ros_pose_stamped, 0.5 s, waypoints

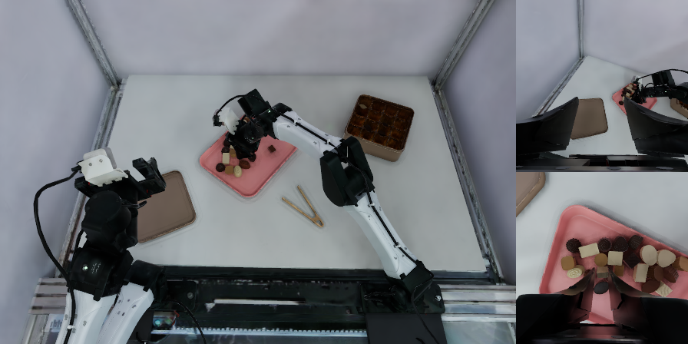R 435 115 30, 12 62 -77, 97 -23 -3, 21. L 213 324 296, 97 22 -7, 23 -95 21, 90. Camera -178 35 946, 51 2 -86, 2 -100 -1
right_pose: {position: {x: 0.4347, y: 0.1147, z: 0.0301}, orientation: {x: -0.743, y: -0.578, z: -0.255, w: 0.221}}
right_gripper: {position: 0.0209}
left_pose: {position: {x: 0.2134, y: 0.3240, z: 0.2964}, orientation: {x: -0.714, y: -0.158, z: -0.682, w: 0.003}}
left_gripper: {position: 0.0898}

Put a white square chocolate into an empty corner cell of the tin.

right_pose: {position: {x: 0.4373, y: 0.1059, z: 0.1137}, orientation: {x: -0.739, y: -0.577, z: -0.269, w: 0.221}}
right_gripper: {position: 0.0000}
left_pose: {position: {x: 0.2134, y: 0.3240, z: 0.2965}, orientation: {x: -0.714, y: -0.158, z: -0.682, w: 0.003}}
